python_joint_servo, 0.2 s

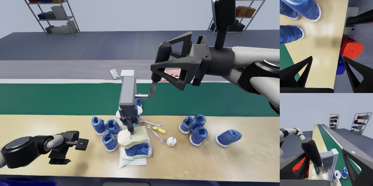R joints -109 80 -92 -90 101 -3 -74, 402 -200 603, 26 96 -5, 97 -26 -1, 90. L joints -54 74 -74 -142 -5 58 -57, 297 179 164, -1 -2 -100, -100 -1 1, 89. Camera 172 -161 739, 65 3 -76, 2 -100 -2
right.servo_j([-1.894, 1.390, -1.606, -1.573, 1.755, -0.045, -1.295])
right.gripper.move(0.090)
left.servo_j([-0.936, 1.287, -1.296, -2.482, -0.096, 1.006, -0.999])
left.gripper.move(0.089)

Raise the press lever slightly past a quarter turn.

right.servo_j([-1.877, 1.358, -1.586, -1.538, 1.778, -0.049, -1.272])
right.gripper.move(0.089)
